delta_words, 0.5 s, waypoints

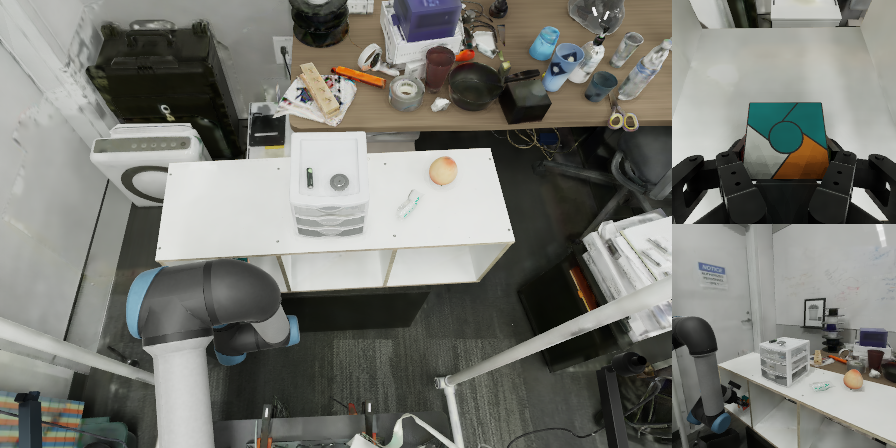R -302 1251 471, -3 75 66, 100 0 5, 56. Camera 1303, 0 89 45, 100 0 0

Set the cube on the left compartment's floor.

R down 23 away 29 tipaway 0 close 40
